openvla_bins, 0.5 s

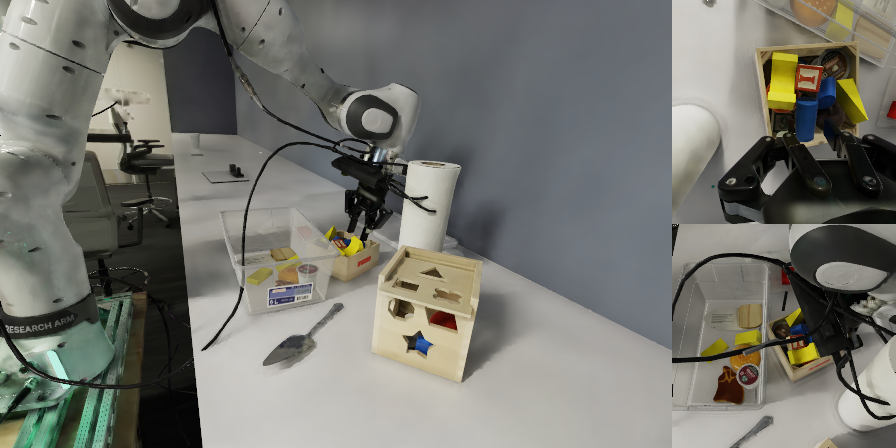R 55 22 821, -27 89 36, -67 -44 60, 40. Camera 374, 5 -94 -33

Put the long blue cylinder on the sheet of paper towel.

126 137 133 128 128 128 120
